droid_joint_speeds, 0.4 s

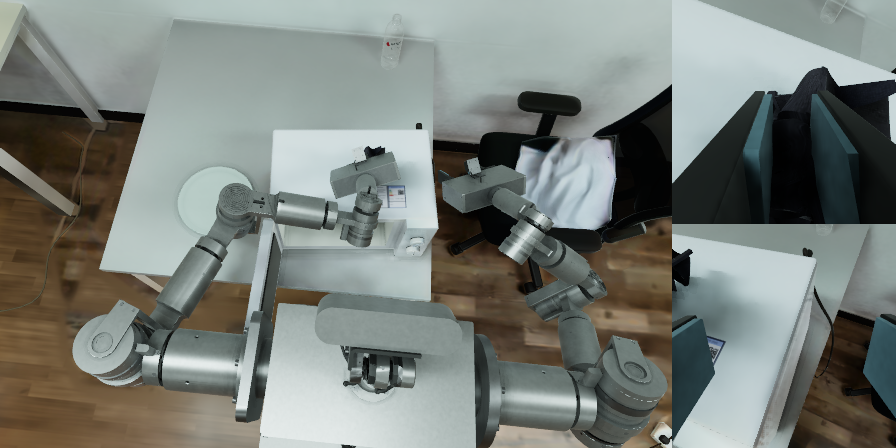R joints 146 -78 37 112 28 -91 -135, 491 -198 130, 66 35 -66, 42 -91 -6, 71. L joints 5 110 13 -68 -43 83 -121, 526 26 85, 72 4 -70, 30 -92 25, 15. Camera -37 54 1063, 37 2 -93, 10 -100 2

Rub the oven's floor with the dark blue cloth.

[0.00, 0.00, 0.00, 0.00, 0.00, 0.00, 0.00, 0.12, 0.01, 0.00, 0.15, -0.05, -0.01, -0.06, -0.15, 0.39]
